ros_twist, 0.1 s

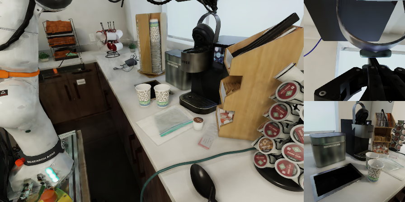R 823 68 462, 70 7 -71, -10 99 0, 0. Camera 201 -567 468, 34 80 -49, 90 -43 -7

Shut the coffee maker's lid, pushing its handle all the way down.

twist: {linear: {x: -0.128, y: -0.014, z: -0.012}, angular: {x: 0.00, y: 0.00, z: 0.00}}
gripper: {position: 0.000}
